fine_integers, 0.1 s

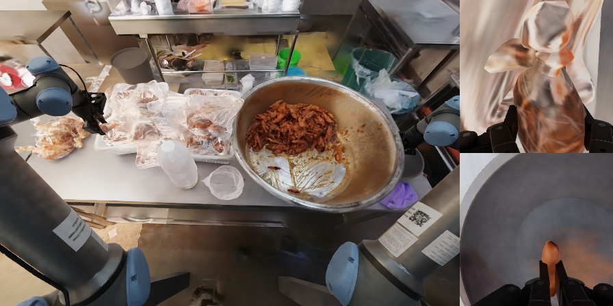R 617 -764 54, 0 0 -100, -100 9 0, 8. L 626 601 184, 0 -1 -100, -98 -17 0, 53. Camera 132 4 825, 51 3 -86, 3 -100 -2
61669,-76361,5396,21160,-23212,-69,789,62599,60053,18426,24040,-20183,78,5276

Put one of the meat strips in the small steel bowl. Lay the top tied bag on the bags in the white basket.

61695,-76385,3317,21138,-23234,-60,36,62573,60049,16822,24011,-20180,58,1364
